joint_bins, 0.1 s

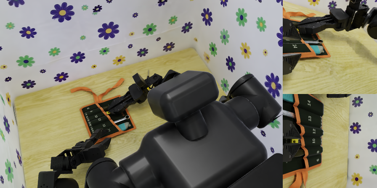R joints -14 -19 24 -87 -2 11 62, 459 29 22, 14 89 -43, 99 -15 0, 9. L joints 20 26 8 -117 -27 -30 -60, 335 119 60, 41 -75 -52, -70 10 -71, 28. Camera -203 281 1108, 50 -31 -81, -53 -85 0

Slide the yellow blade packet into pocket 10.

128 127 127 125 127 130 128 19 128 128 128 128 128 128 128 70
